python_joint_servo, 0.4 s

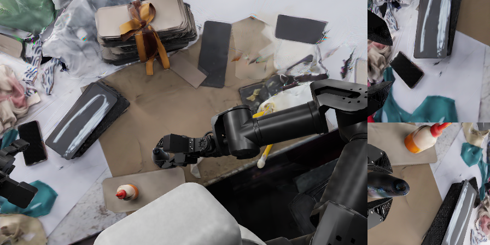R joints -76 -49 117 -124 -64 19 -11, 297 16 92, 18 67 -72, 96 -29 -2, 44. L joints -8 107 -30 -125 -22 -3 -46, 386 414 206, 32 5 -95, -65 74 -18, 65. Camera 174 -42 1023, 22 -6 -97, -26 -96 0
right.servo_j([-1.327, -0.852, 2.046, -2.159, -1.118, 0.327, -0.188])
right.gripper.move(0.044)
left.servo_j([-0.139, 1.869, -0.520, -2.187, -0.379, -0.046, -0.804])
left.gripper.move(0.065)

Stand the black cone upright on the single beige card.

right.servo_j([-1.423, -0.701, 2.239, -2.303, -1.020, 0.334, -0.238])
right.gripper.move(0.000)
